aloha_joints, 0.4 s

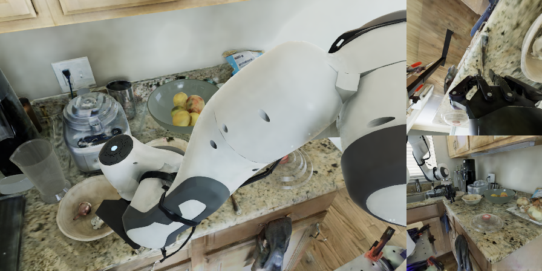R joints 65 29 -20 -118 -1 143 112, 431 381 33, 8 -17 -98, 90 43 0, 30. Camera 19 450 741, 65 -31 -69, -43 -90 0
[1.127, 0.509, -0.353, -2.062, -0.025, 2.494, 1.963, 0.34]

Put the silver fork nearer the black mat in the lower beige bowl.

[1.107, 0.532, -0.333, -2.068, -0.002, 2.524, 1.939, 0.34]
